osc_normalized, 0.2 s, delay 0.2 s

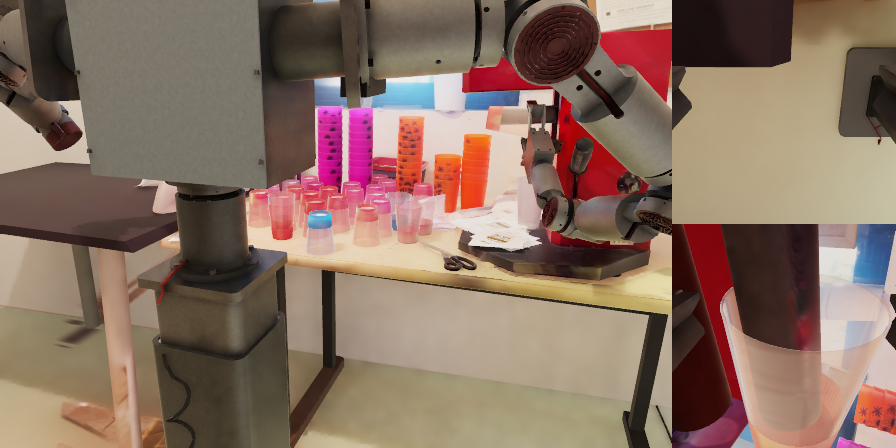R 617 -427 318, 91 18 38, 37 5 -93, 81. L 308 471 184, -3 1 -100, 0 -100 -1, 82. Camera -682 -428 456, 89 33 -30, 34 -94 -1

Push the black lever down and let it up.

[-0.021, 0.001, -0.014, -0.018, 0.002, -0.012, -1.00, 0.000, 0.000, 0.000, 0.000, 0.000, 0.000, -0.99]
